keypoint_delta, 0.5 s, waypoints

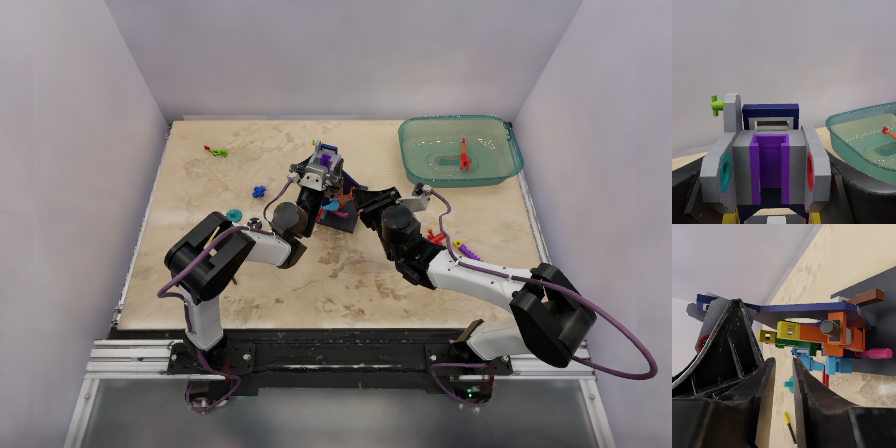R 59 749 496, -22 18 96, 43 90 -7, 16. L -18 717 575, 31 -36 88, 94 1 -33, 60. Camera 954, 0 87 48, 100 0 0

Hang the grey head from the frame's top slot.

R500500500497496500501504500 L501500501511500496487500505
